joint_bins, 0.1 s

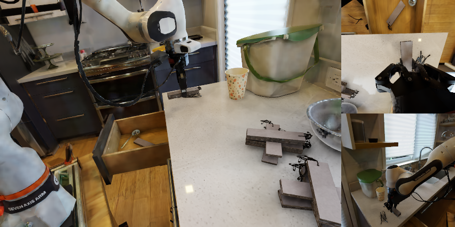R joints -9 13 21 -117 -6 130 39, 577 114 55, 1 0 -100, 42 91 0, 35. Camera 241 -516 369, 33 80 -49, 87 -46 -17

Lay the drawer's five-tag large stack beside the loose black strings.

128 130 128 129 126 129 130 1
